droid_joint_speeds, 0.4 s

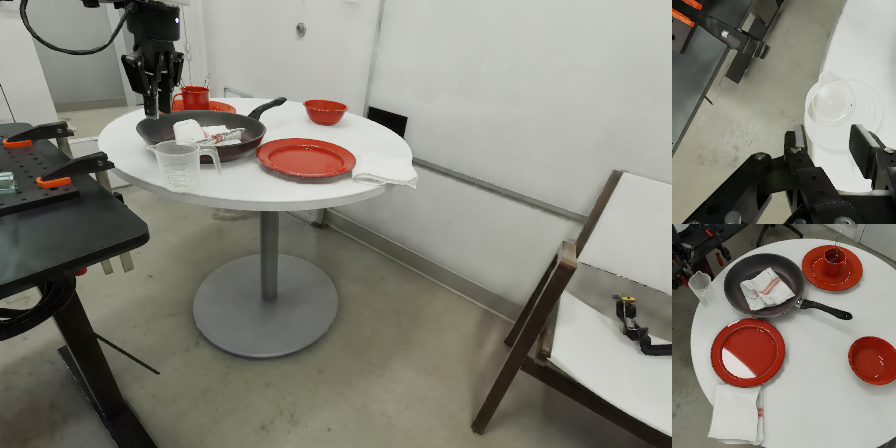R joints -18 -9 -9 -163 2 149 30, 305 -140 166, -7 9 -99, 85 53 -1, 37. Camera 29 -756 340, 69 50 -53, 64 -76 11

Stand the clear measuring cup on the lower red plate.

[-0.02, 0.03, -0.03, -0.01, 0.00, 0.04, -0.05, 0.58]
